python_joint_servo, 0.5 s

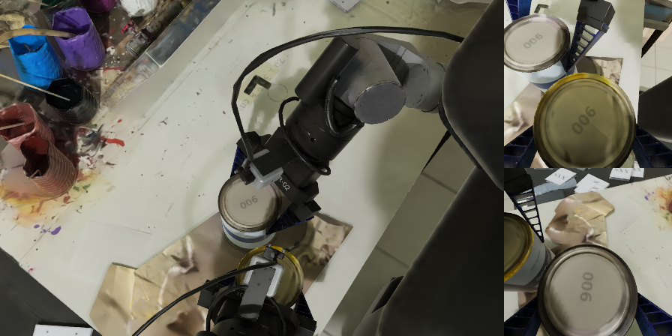R joints -13 -23 24 -121 -46 77 -124, 299 5 100, 19 68 -71, 96 -28 -1, 97. L joints 12 48 -17 -137 61 59 132, 206 88 103, 19 -69 -70, -96 -27 0, 97. Camera 139 222 937, 22 -30 -93, -81 -59 0
right.servo_j([-0.225, -0.400, 0.424, -2.114, -0.811, 1.346, -2.162])
right.gripper.move(0.097)
left.servo_j([0.217, 0.833, -0.303, -2.386, 1.067, 1.023, 2.306])
left.gripper.move(0.097)

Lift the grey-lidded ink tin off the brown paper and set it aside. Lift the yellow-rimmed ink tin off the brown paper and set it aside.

right.servo_j([-0.224, -0.409, 0.415, -2.124, -0.823, 1.343, -2.165])
right.gripper.move(0.056)
left.servo_j([0.197, 0.833, -0.300, -2.382, 1.079, 1.025, 2.301])
left.gripper.move(0.057)
